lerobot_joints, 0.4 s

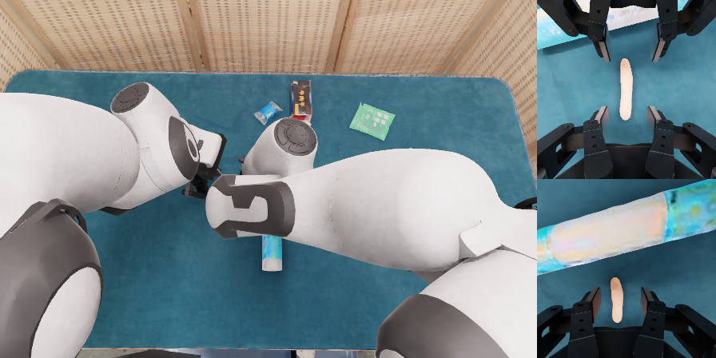R joints 14 25 21 -132 19 166 68, 451 89 51, 3 29 -96, -99 15 2, 45. L joints -8 17 1 -139 -37 150 80, 466 167 48, -4 -29 -96, -99 14 0, 45. Camera 169 8 872, 36 3 -93, 12 -99 1
{"right_j1.pos": 14.3, "right_j2.pos": 25.4, "right_j3.pos": 20.6, "right_j4.pos": -132.3, "right_j5.pos": 19.3, "right_j6.pos": 165.9, "right_j7.pos": 67.7, "right_grip.pos": 53, "left_j1.pos": -8.3, "left_j2.pos": 16.9, "left_j3.pos": 1.4, "left_j4.pos": -139.2, "left_j5.pos": -37.3, "left_j6.pos": 150.3, "left_j7.pos": 79.9, "left_grip.pos": 52}

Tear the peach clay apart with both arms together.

{"right_j1.pos": 16.2, "right_j2.pos": 29.7, "right_j3.pos": 19.0, "right_j4.pos": -130.0, "right_j5.pos": 18.3, "right_j6.pos": 169.0, "right_j7.pos": 67.8, "right_grip.pos": 53, "left_j1.pos": -8.2, "left_j2.pos": 20.7, "left_j3.pos": 0.2, "left_j4.pos": -137.9, "left_j5.pos": -39.3, "left_j6.pos": 152.7, "left_j7.pos": 81.4, "left_grip.pos": 53}
